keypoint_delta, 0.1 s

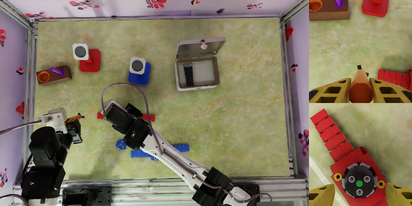R -123 797 18, -32 92 22, 57 0 82, 54. L -298 696 1, -9 76 65, 98 -3 17, 18. Camera 862, 0 100 9, 100 0 0

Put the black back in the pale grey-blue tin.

R497509501503500497504501497 L500500500486500498514500503
